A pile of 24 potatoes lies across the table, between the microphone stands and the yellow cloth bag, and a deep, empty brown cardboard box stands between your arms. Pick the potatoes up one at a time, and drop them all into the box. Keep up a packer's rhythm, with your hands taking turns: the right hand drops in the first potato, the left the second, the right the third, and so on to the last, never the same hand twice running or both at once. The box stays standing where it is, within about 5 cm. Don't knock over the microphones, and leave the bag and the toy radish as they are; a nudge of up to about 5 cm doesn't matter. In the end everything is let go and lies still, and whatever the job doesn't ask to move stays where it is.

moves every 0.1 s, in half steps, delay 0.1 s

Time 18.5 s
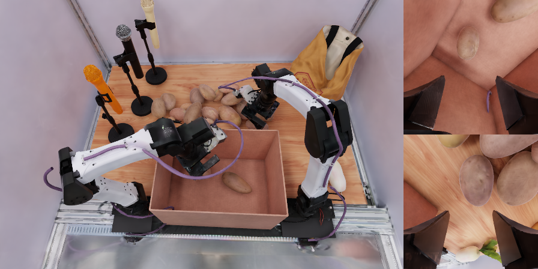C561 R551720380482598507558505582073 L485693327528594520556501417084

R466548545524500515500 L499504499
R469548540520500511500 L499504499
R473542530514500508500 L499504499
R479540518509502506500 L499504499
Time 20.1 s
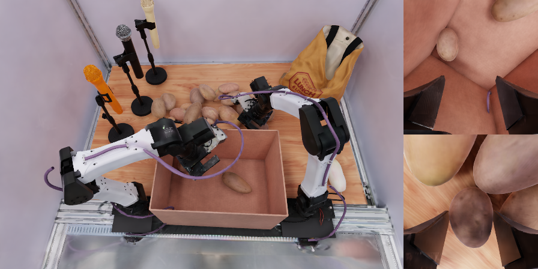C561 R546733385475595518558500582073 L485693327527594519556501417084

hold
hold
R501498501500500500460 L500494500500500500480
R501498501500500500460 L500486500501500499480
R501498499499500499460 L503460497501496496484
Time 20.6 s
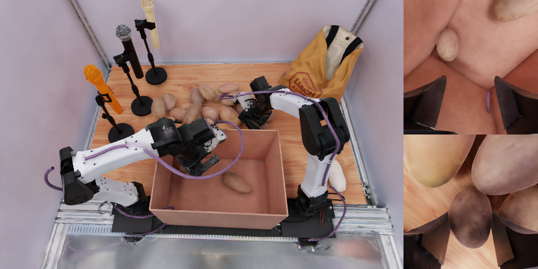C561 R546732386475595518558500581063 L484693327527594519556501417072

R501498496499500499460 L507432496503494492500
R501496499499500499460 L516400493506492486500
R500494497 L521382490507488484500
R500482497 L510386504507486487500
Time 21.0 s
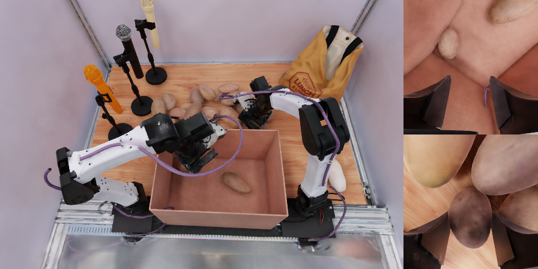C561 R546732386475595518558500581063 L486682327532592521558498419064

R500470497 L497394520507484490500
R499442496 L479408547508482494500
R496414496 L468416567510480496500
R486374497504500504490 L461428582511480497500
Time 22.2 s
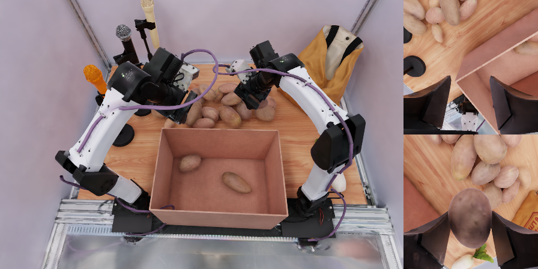C561 R536684387467588534554489583063 L472661358527589538580501441064

R458324391506496514490 L479510603516492493500
R460362356499494513490 L481524602514490494500
R460396333494496511490 L481540599510490496500
R454450316484496507490 L481552593508490497500
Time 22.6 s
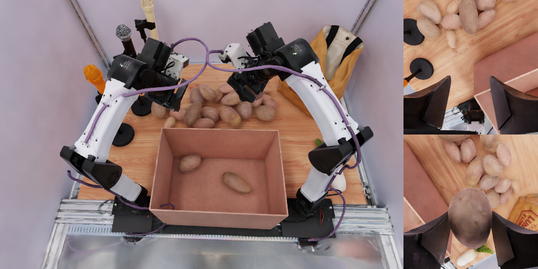C561 R524657371457582536548487587063 L465666373522588542586502449064

R451468311482498507490 L479556592510490496500
R455496321483502506490 L478562582510490496500
R467530332483506503490 L476564578510490496500
R498574352483508494490 L476570564508492497500
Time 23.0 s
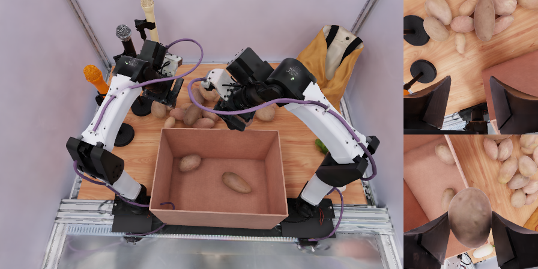C561 R515656345455586525541494591063 L460677381518589541590502456064

R512596374487510496490 L473574552507492496500
R524606399491512494490 L475578534506492497500
R526608414496512496490 L475578523507494496500
R515596436499512499490 L483564517508496497500
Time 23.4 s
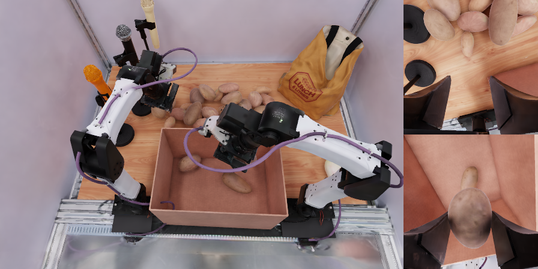C561 R520678320468594515538499592063 L453694384514592537593501463064

R508592455501510499490 L489548514511496494500
R498564479503512503490 L499518521517498494500
R491542494503510506490 L504502524517500494500
R489512503504510510490 L507484524518502496500
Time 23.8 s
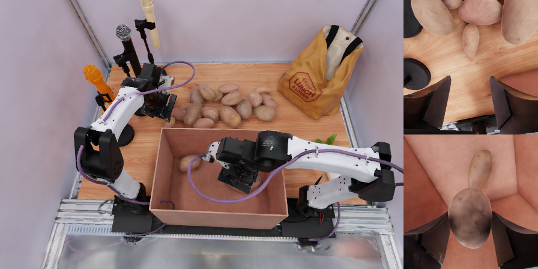C561 R523692314475596513539497592063 L450704383512593534594500465064

R490496507504506510490 L507476524517502494500
R496490504504506510490 L507478518516502496500
R500490503504504507490 L506478514513502496500
R503490503503504506490 L506478514513502496500
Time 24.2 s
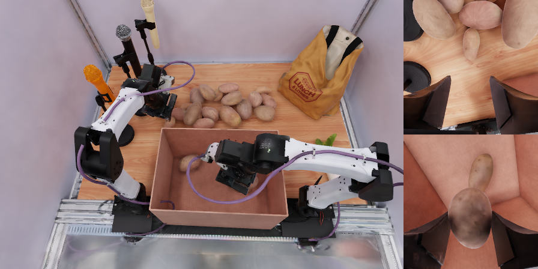C561 R521693314473595515541498591063 L451705384513592536594501465064

R504492501503504506490 L504476513513502496500
R504492501501504504490 L504478513511502497500
R503494500 L503484508508500497500
L503494506
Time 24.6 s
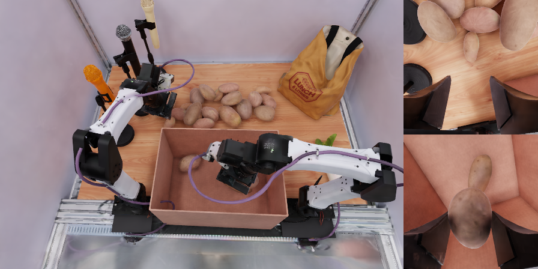C561 R521693314471594516542498591063 L451702385514590540594501465064

hold
hold
hold
hold
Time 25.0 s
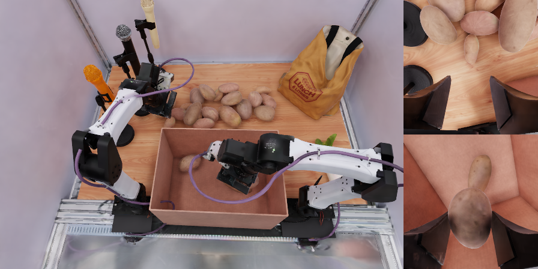C561 R521692314471594516543498590063 L451702386515590542594501465064

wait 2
R500500500500498500525 L500522503501500499500
R500500500500498500525 L503542506506500497500
R500500500500498500524 L506580514507500496500
L507600524511500494500
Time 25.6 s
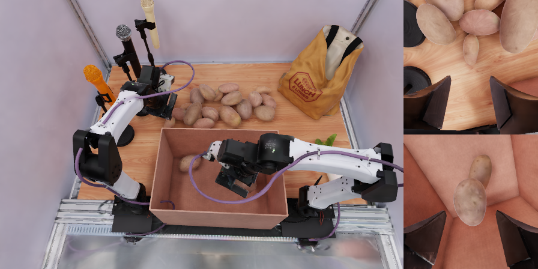C561 R521692314471594516543498590086 L451706385515590541593501464064

L511600537513500493500
L513598547511500494500
L514588548510500496500
L513576544508500497500
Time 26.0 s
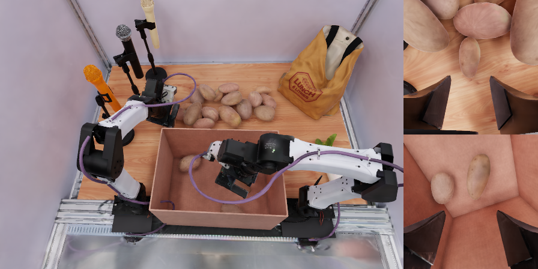C561 R521692314471594516543498590087 L452722387517589542593499464064

L511556534508500497500
L509542528507500499500
L506532520
L506526514
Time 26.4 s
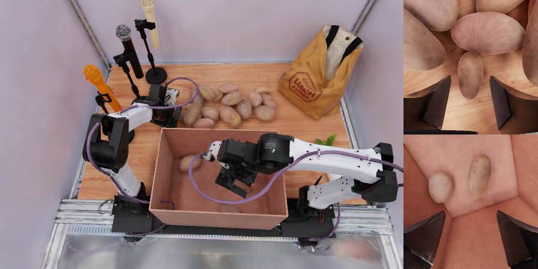C561 R521692314471594516542498591087 L453730391517588545593500464064

L504520507
L503518503
L501516499
L500516497
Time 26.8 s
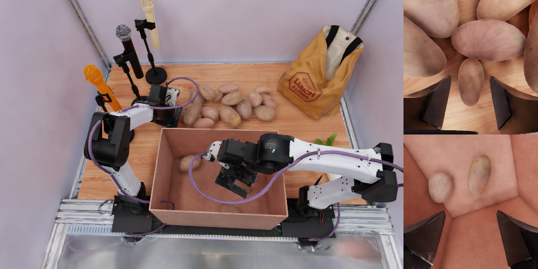C561 R521692314471594516542497591087 L454731392518587547593500464064

L501516496
L500516494
L500514494
L501510496
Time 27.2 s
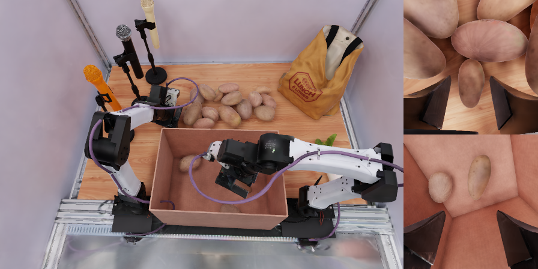C561 R521692314471594516542497591087 L454733392518587546593500464064

hold
hold
hold
hold
R500492500500502500492 L499498501500500500460
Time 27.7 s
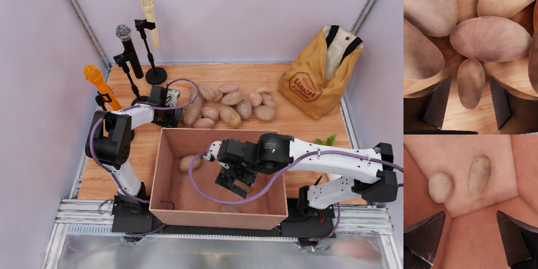C561 R521692314471594516542497591087 L454733392518587545593500464064

R500484500501502501492 L499498501500500500460
R500450508504504504494 L499498501500500500460
R500418517506504508500 L500500500500500500460
R504390538509508508500 L500492500500500500460
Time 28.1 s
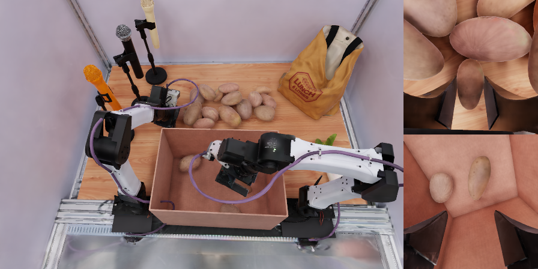C561 R520689314468593517542498591080 L454734392518587545593500464041

R514386554513510504500 L500484500500500500460
R530398575514512497500 L503448500
R537414585516510490500 L504412499
R549430599517512486500 L513354496506504500490
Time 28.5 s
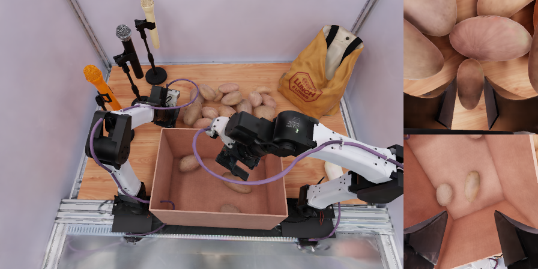C561 R519669323458588524547498588080 L454733391517588544593499464041

R554440604517510486500 L523304500514506497490
R563454610518510484500 L535278493518514496490
R566464613518510484500 L541278479517518497490
R563480616518508484500 L542296455510524501490
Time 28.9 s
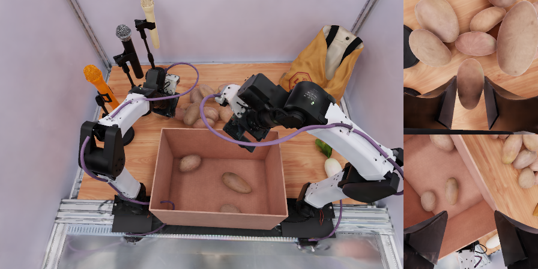C561 R526657340461585536555490583080 L457708394521584550592500461041

R559490620518508484500 L544310436504528504490
R550508623515506484500 L545318415500534506490
R536516629517506489500 L543322399500536506490
R515532633516506493500 L542342367496538507490
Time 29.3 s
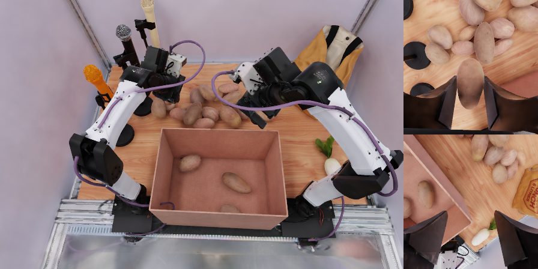C561 R537656358471584546562479576080 L466678390528581552586503449041

R501548633514506494500 L540366340493540507490
R481574627510506493500 L536410310487542510490
R468590623508508494500 L529438292484540510490
R454600612508510494500 L524476288483536511490
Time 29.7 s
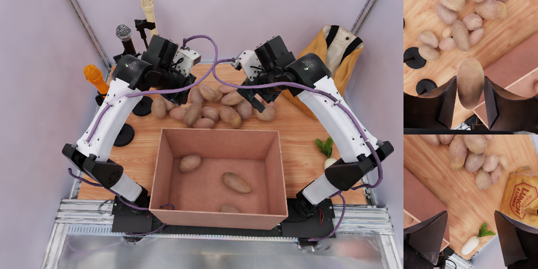C561 R539663375477582552564473572080 L477659370537582544573504431041

R450600605510512496500 L524502296483532511490
R440602587508514494500 L519548319485526513490
R430604571508516494500 L515590337482520518490
R414602539506518494500 L501622366485514521490
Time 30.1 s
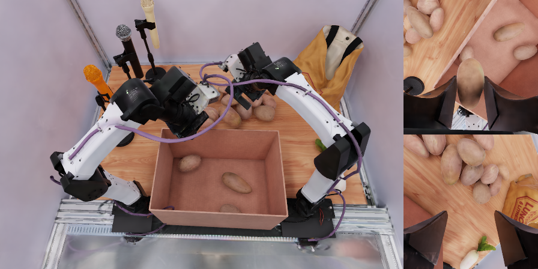C561 R531680389482583553565469569080 L484664334539589523551500414041

R408600513506518494500 L502624390490510516490
R419588496503518494500 L501614425497506508490
R436578490503518494500 L503600449500502503490
R463562500501518496500 L510568479504498496490
